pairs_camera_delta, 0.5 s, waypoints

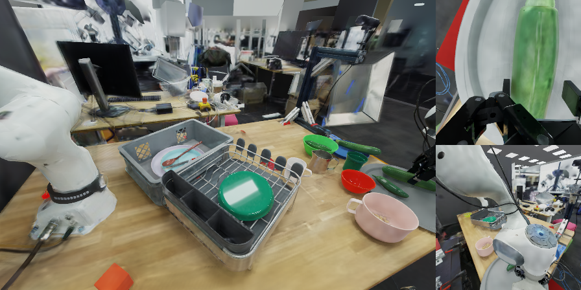R 787 134 713, -17 77 62, -60 42 -68, 61. Camera 520, 2 -83 -55

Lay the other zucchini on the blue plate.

position x=+1 y=+6 z=+10 rotation rx=+0.8 ry=+0.3 rz=-0.3 grip=+1
